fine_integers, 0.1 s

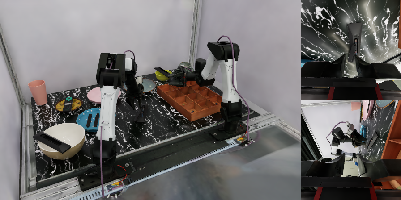R 363 -185 152, 36 93 -1, -2 0 -100, 40. L 345 27 49, 8 -31 -95, -56 -80 22, 30. Camera -633 421 705, 78 -37 -51, -44 -90 0
36330,-18502,15170,-15554,3057,-2715,3980,34478,2672,4909,27290,-8282,2392,3042

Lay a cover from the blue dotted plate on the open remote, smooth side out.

36332,-18483,15162,-15554,3058,-2713,3990,34889,2294,5533,25274,-8784,2605,2985
